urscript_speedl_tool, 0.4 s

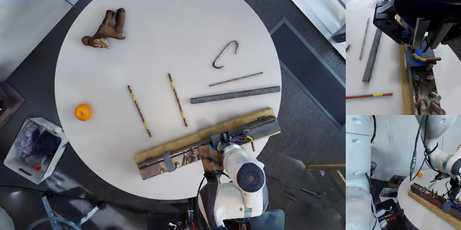R 182 932 -238, 0 100 -2, 25 -2 -97, 22. Camera 1100, -1 99 -13, 100 1 0

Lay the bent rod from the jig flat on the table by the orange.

speedl(in_tool([0.003, -0.001, 0.027, 0.01, -0.01, 0.01]), a=5)
rq_move(194)
